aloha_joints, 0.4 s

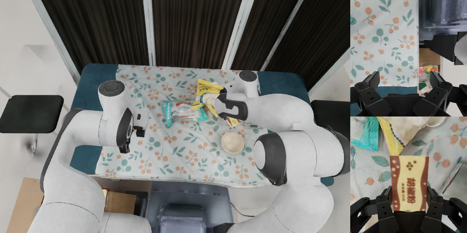R joints 3 18 1 -124 -3 144 -68, 571 -217 105, 3 -2 -100, 47 -88 3, 53. L joints -1 -39 0 -153 0 112 46, 325 241 295, -4 1 -100, -100 4 4, 85. Camera -20 57 1113, 49 1 -87, 4 -100 1
[-0.018, -0.688, -0.006, -2.676, 0.007, 1.949, 0.795, 1.00, 0.046, 0.316, 0.015, -2.168, -0.050, 2.508, -1.180, 0.62]

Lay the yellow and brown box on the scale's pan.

[-0.018, -0.688, -0.006, -2.676, 0.007, 1.949, 0.795, 1.00, -0.066, 0.379, 0.007, -2.045, -0.014, 2.416, -1.382, 0.15]
